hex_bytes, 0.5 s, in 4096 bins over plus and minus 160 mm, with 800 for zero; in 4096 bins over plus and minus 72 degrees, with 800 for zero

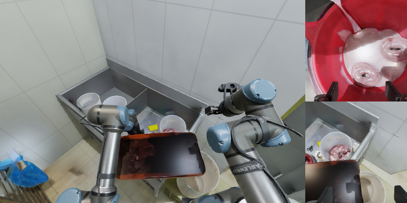R 323 546 440, 4 89 45, 100 -1 -6, 88. L -136 1218 681, 17 94 -30, -94 24 23, 70. Camera 1323, 0 72 70, 100 0 0

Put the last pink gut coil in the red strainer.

8008008008008008000007F12F33377D68167AE332
